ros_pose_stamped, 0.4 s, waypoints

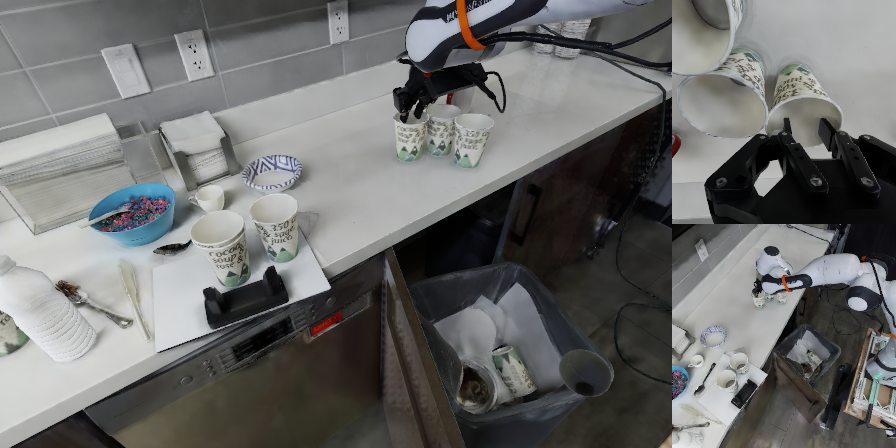R 814 -70 118, 35 -3 -94, 8 100 0, 39. Camera 160 519 517, 67 -36 -65, -52 -85 -7
pose: {position: {x: 0.8140, y: -0.0697, z: 0.1181}, orientation: {x: 0.041, y: 0.983, z: -0.008, w: 0.178}}
gripper: {position: 0.0392}

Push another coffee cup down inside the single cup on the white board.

pose: {position: {x: 0.8146, y: -0.0696, z: 0.1054}, orientation: {x: 0.041, y: 0.981, z: -0.007, w: 0.189}}
gripper: {position: 0.0527}
